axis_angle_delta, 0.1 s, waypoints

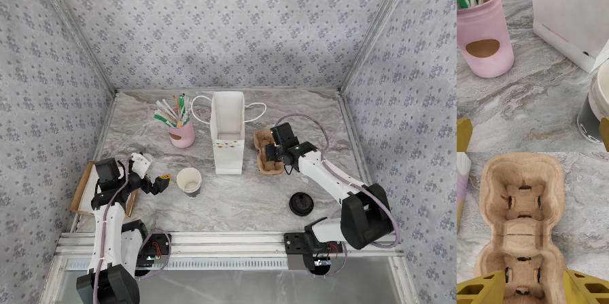R 319 -189 114, 55 6 -83, 10 -99 0, 43. L 234 247 144, 68 -56 -47, -64 -77 0, 93. Camera -166 -11 952, 50 1 -87, 0 -100 -1

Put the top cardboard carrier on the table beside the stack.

right position: 0.1 -0.1 0.2; rotation: -0.62 -0.62 -0.48 1.0; gripper: 4.3
left position: -3.1 -3.7 0.8; rotation: -0.08 -0.03 -1.00 14.0
